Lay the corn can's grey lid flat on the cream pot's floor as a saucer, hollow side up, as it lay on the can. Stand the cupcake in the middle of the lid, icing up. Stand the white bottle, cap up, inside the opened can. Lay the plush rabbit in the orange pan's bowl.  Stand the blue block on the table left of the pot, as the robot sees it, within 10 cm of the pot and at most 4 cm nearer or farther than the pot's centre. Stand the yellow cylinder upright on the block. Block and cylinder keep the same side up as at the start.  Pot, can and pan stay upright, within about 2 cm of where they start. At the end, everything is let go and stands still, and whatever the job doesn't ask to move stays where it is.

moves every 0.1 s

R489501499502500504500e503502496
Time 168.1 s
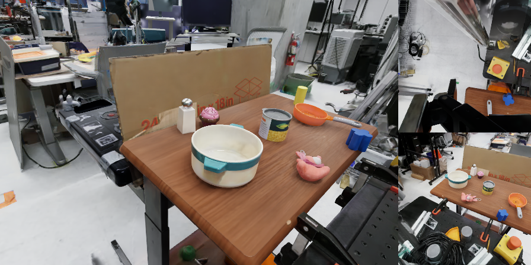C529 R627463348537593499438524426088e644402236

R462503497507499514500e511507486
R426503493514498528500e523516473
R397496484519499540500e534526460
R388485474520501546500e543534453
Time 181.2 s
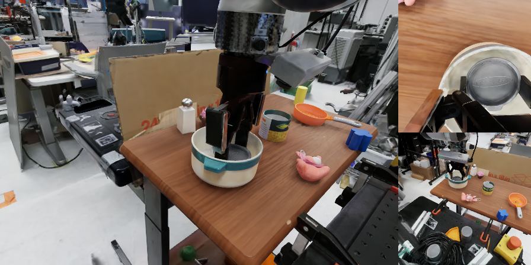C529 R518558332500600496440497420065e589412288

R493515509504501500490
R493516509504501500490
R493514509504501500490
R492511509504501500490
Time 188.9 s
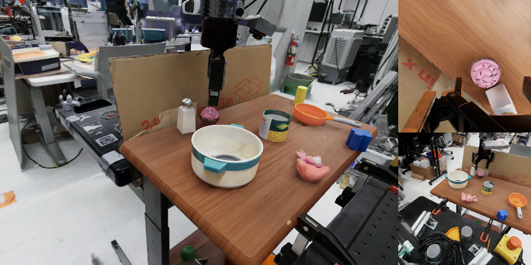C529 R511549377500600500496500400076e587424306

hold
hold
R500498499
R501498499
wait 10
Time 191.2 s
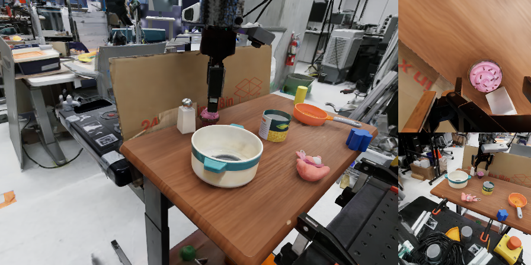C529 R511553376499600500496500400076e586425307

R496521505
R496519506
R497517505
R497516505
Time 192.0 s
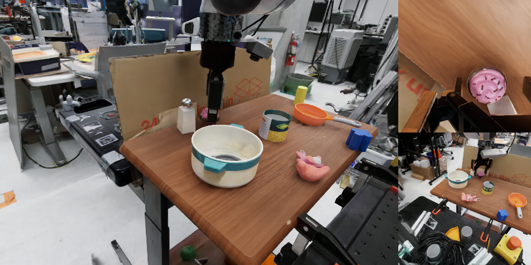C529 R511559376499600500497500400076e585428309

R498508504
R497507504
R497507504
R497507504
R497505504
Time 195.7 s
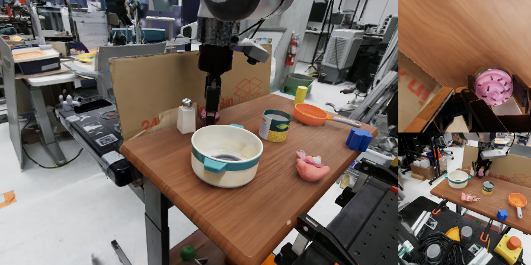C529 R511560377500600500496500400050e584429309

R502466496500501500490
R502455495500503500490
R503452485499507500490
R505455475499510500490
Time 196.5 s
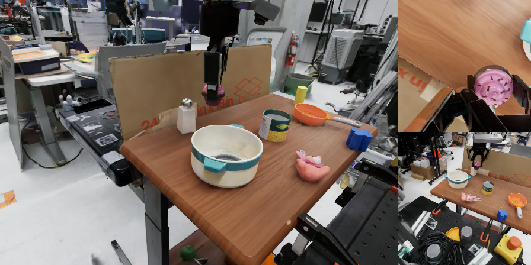C529 R511542366502600500478501402050e589417299

R515492443499520502490
R515491445500520503490
R514491446501520504490
R514491447501520504490
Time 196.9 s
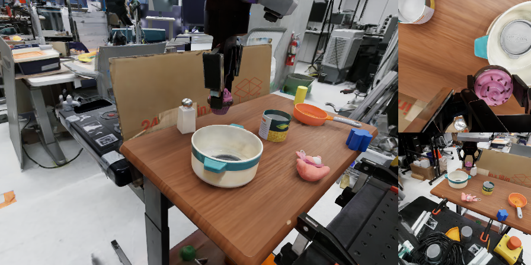C529 R513540350503600500460501408050e592411291

R514497448501519504490
R514503449500518504490
R513518460500516504490
R511529471500515504490
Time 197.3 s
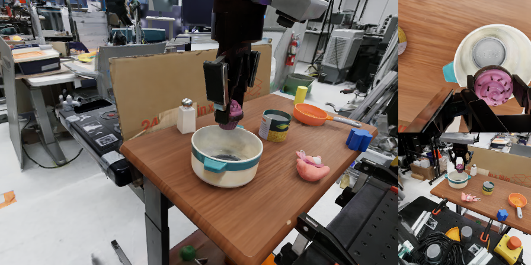C529 R516542337503600500445502416050e595407285

R508526484500511504490
R505528492500507504490
R501528498500504504490
R499529500500503503490
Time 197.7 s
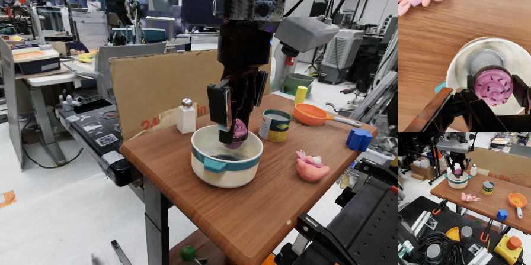C529 R518548334502600500440501420050e593408285

R498528500500502503490
R498525500500501503490
R498521501500501503490
R498517501
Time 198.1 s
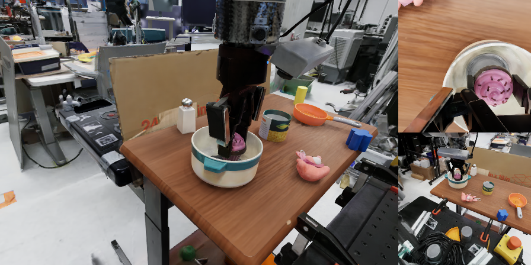C529 R518555333502600499440501420050e590410287

R498515502
R497514502
R497514502
R497513502
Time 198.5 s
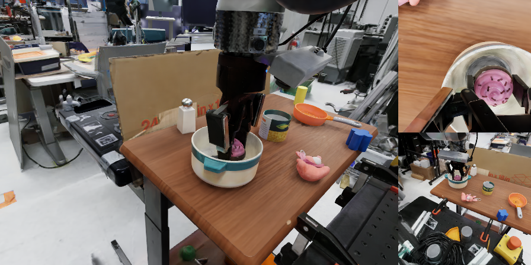C529 R518557333502600499440500420050e589411288

R497511502
R497508503
R497506503
R497505503
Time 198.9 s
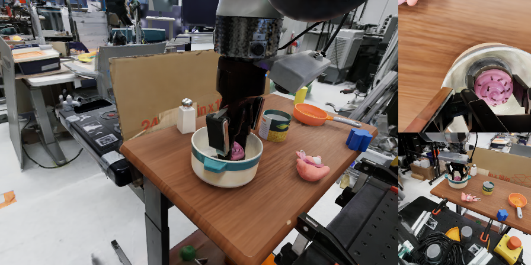C529 R518558333502600499440500420050e588412289

R497505503
R498505502
R499504500
R500502499
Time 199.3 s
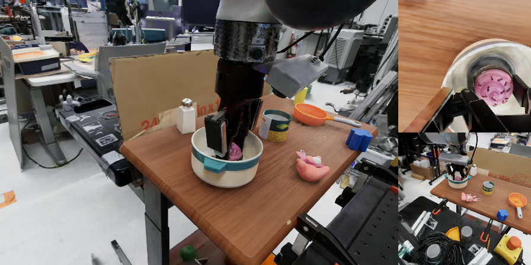C529 R517560334500600500439500420050e588413289

hold
hold
hold
hold
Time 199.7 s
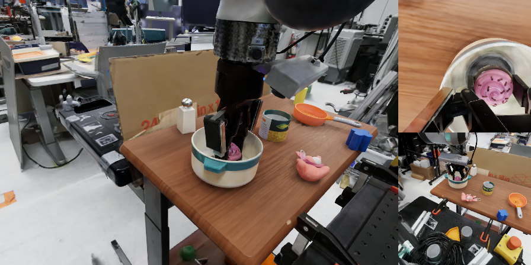C529 R517560334500600500439500421050e588413289

hold
R501500499500499500519
R501500499500499500519
R501500499500499500519
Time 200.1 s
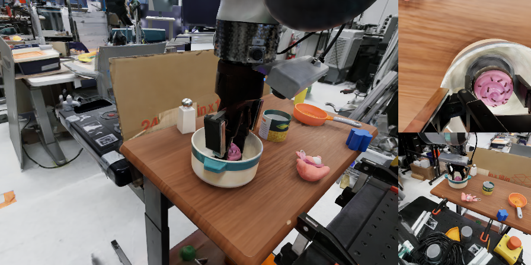C529 R517560334500600500439499421060e588413289

R501499499500500500512
hold
R500498501
R500498502
R500498501
R500498501
R499498500
R499498500
R499498500
R501488500
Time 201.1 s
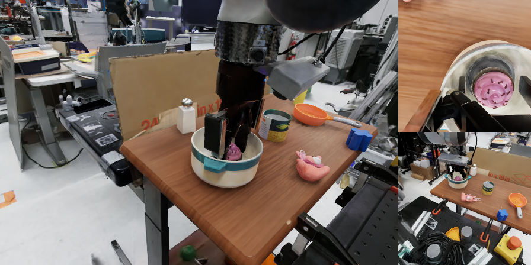C529 R518560334499600500439499421068e588412289

R502479499
R502466499
R504456497
R502453502
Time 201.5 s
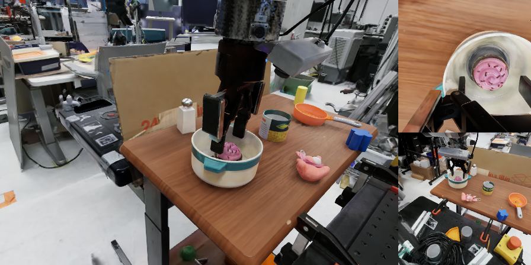C529 R516551335498600501439499421068e591409286

R499452507
R492464518499501497482
R486476528498502497482
R482490538498503497484
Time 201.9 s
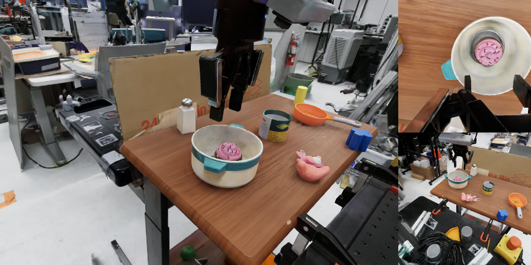C529 R513539340497600502438500422053e595407284

R479500543498503497495
R476507546497503497500
R474511547497503497500
R473512546497503497500
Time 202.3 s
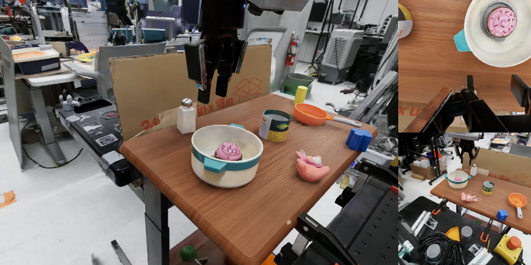C529 R508537351498600502436500424050e591411289

R474511543497503497500
R478511535497502497500
R482510531497502498500
R485509526497502498500
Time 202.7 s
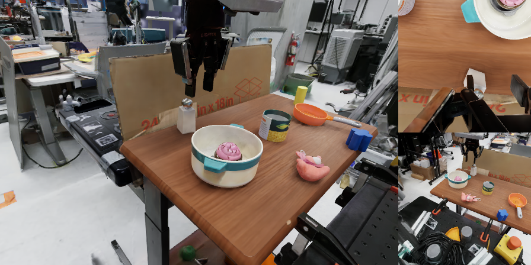C529 R502538361498600502434500425050e586416294

R488508523498502498500
R490507520498501497500
R491507517498501497500
R493507514497501497500
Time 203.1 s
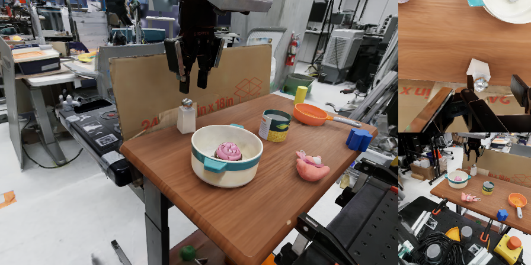C529 R499538365498600502433500426050e584419296

R495508514497501497500
R495508514498501498500
R495508514498501498500
R496508513498501498500
